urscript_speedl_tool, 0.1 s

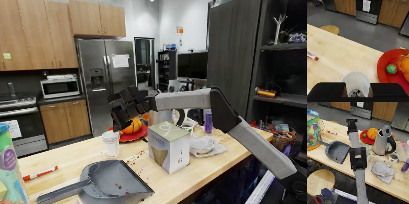R -188 310 628, -77 48 43, 49 0 87, 6. Camera 449, -1 27 96, 100 4 0

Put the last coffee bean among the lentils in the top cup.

speedl(in_tool([-0.028, 0.005, 0.030, 0.00, 0.00, 0.00]), a=5)
rq_move(255)
